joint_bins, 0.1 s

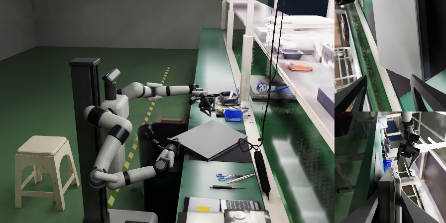R joints 16 53 4 -138 -25 -52 -19, 377 -34 42, 20 98 5, 12 -8 99, 23. L joints -27 66 -7 -91 2 -61 -50, 549 248 112, 40 -79 -46, -32 35 -88, 55. Torso joints 400. Base. Camera 543 -1742 832, -12 93 -34, 99 12 0

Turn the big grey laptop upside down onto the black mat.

127 132 128 126 140 133 126 0 131 128 130 133 130 124 131 158 128 128 128 128
